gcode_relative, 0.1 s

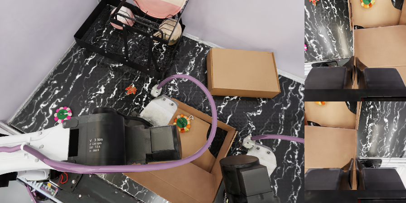R 184 -188 236, 37 -2 -93, 6 -100 5, 4. L 197 42 238, 39 -3 -92, -12 -99 -2, 4. Camera 146 -20 750, 31 17 -94, 45 -89 -1

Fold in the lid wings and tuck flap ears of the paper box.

T1 G91 G1 X0.0 Y0.0 Z0.0 A0.2 B0.2 C-0.2 S27.6
T2 G91 G1 X-0.4 Y0.0 Z0.2 A-0.2 B0.2 C-0.1 S27.7
